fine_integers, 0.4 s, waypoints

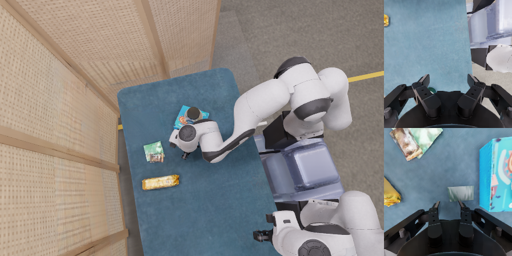R 615 -131 64, -1 0 -100, -46 -89 0, 39. L 331 251 311, 0 -1 -100, -100 0 0, 85. Camera 616 97 1234, -2 -28 -96, -100 6 0
61544,-13078,6406,-30512,7416,174,3944,33056,25092,31139,22148,-22187,30,8495

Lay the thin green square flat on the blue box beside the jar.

63377,-12943,2177,-30747,6331,97,3956,33055,25092,31138,22148,-22187,30,8496
